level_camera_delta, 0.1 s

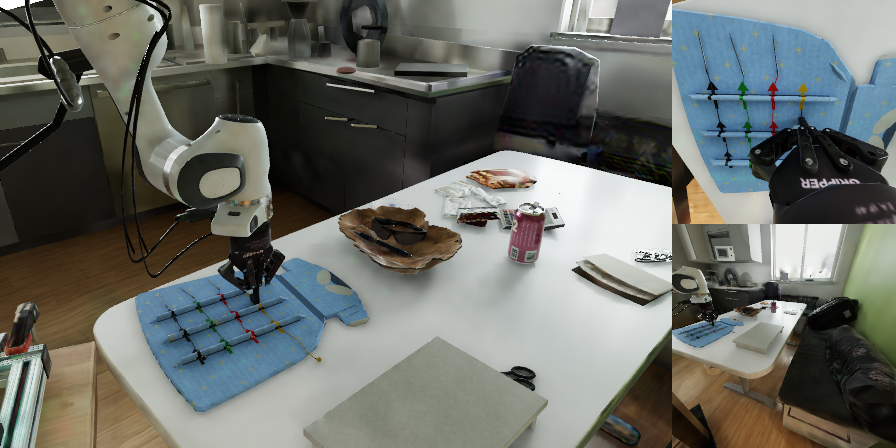R -154 553 820, 0 100 0, 83 0 55, 1. Camera 572, 0 44 90, 100 0 0

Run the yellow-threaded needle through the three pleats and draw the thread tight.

R490498510499501500499
